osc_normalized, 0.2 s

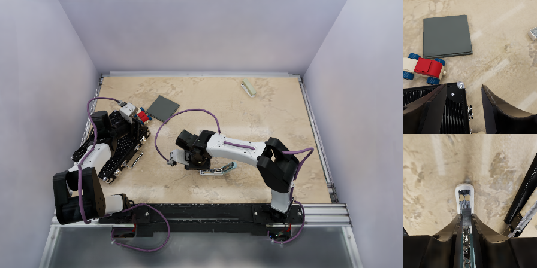R 184 -10 62, 1 14 -99, 100 -1 1, 11. L 356 261 131, 73 -56 -39, -61 -79 1, 49. Camera -135 4 957, 47 0 -88, 0 -100 0

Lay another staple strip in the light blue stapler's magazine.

[-0.002, -0.004, -0.019, -0.015, 0.009, 0.002, 0.86, 0.000, 0.000, 0.000, 0.000, 0.000, 0.000, -0.13]
